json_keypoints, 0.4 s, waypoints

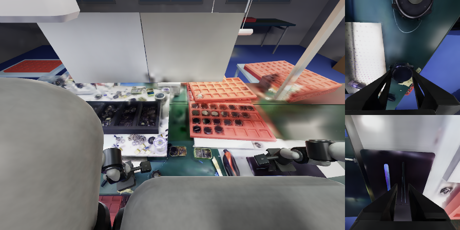R 293 -410 34, 0 0 -100, 100 5 0, 25. L 235 256 16, -1 0 -100, -94 -35 1, 47. Base. Camera 65 60 634, 69 0 -72, 0 -100 0
{"right": {"points": [293.2, -410.2, 153.6, 270.8, -411.1, 33.6, 316.0, -408.9, 33.6]}, "left": {"points": [236.8, 255.9, 135.9, 203.9, 244.4, 16.3, 266.6, 267.6, 15.5]}, "base": [0.0, 0.0, 0.000]}

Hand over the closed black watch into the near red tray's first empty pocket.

{"right": {"points": [292.3, -409.4, 143.2, 268.1, -410.1, 23.5, 313.9, -407.9, 23.0]}, "left": {"points": [236.7, 255.7, 136.0, 208.0, 245.8, 16.3, 262.4, 265.9, 15.7]}}
